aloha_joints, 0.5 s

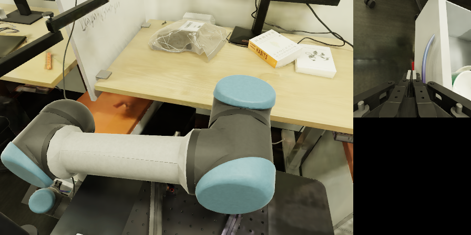R joints -95 12 68 -198 -113 -5, 683 -23 98, 40 -43 -81, -20 -90 38, 1. Camera 82 366 1053, 10 -70 -71, -99 -14 0
[-1.660, 0.206, 1.185, -3.463, -1.972, -0.079, 0.01]

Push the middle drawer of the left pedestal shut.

[-1.673, 0.199, 1.163, -3.379, -2.040, -0.095, 0.00]
